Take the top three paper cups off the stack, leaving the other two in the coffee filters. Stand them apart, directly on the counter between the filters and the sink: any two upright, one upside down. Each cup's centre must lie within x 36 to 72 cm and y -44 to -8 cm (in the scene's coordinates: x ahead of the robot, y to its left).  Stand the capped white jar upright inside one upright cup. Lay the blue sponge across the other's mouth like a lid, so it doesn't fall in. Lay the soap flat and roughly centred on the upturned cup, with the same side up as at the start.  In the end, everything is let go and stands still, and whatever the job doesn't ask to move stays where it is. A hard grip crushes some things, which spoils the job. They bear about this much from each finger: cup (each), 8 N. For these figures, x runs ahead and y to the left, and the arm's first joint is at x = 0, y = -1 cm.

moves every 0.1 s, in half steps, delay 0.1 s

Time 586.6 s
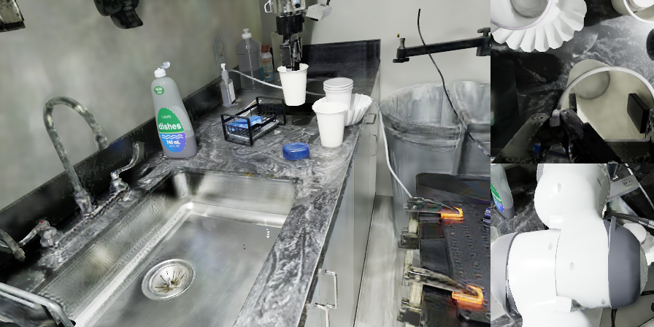C528 R526567494499600499462499408054e576466390

R500560500501506499500
R500550500501506499500
R497546500
R499540501
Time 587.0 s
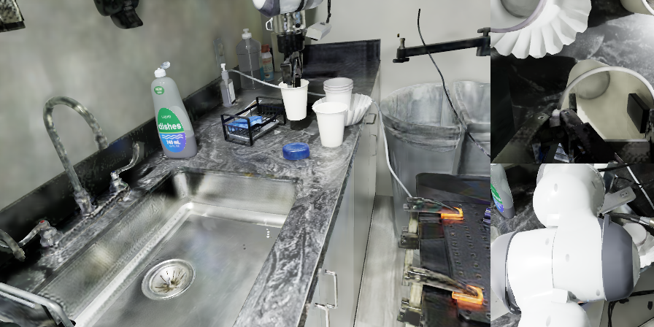C528 R526578494501600499461499408054e573469392

R499534501
R500526503
R500520503
R499510501
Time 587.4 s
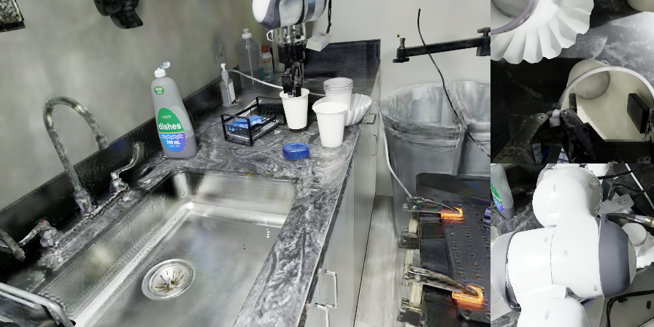C528 R526585494501600499460500408054e571471394

R499506501
R499506501
R500510500
R500512500
